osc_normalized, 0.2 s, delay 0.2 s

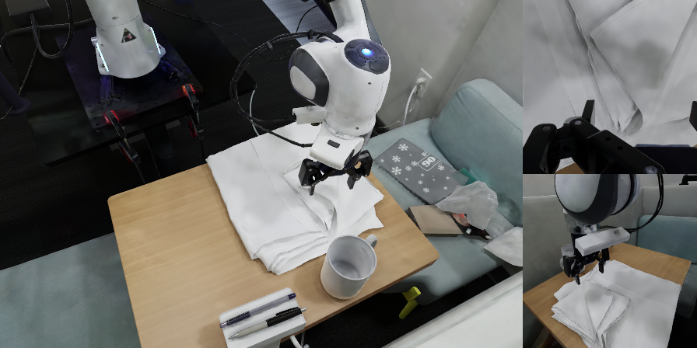R 577 241 80, 0 -1 -100, 35 94 -1, 88. Camera 882 -125 717, -52 32 -79, 52 85 0

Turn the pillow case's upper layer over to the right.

[0.002, 0.001, -0.046, 0.000, 0.000, 0.000, -1.00]
